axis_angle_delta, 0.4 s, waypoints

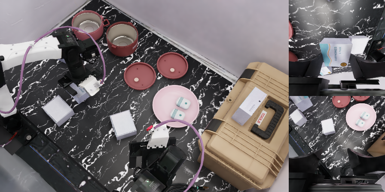R 224 -210 179, 51 63 -59, 73 -68 -10, 92. L 272 176 114, -11 -28 -95, -99 12 8, 89. Camera -17 -356 1131, 37 27 -89, 63 -77 3

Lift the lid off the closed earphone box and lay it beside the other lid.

right position: 6.4 13.3 -8.2; rotation: 0.82 -0.27 0.50 17.1; gripper: 9.2
left position: 0.4 17.0 -0.4; rotation: -0.02 -0.24 0.97 17.1; gripper: 8.4
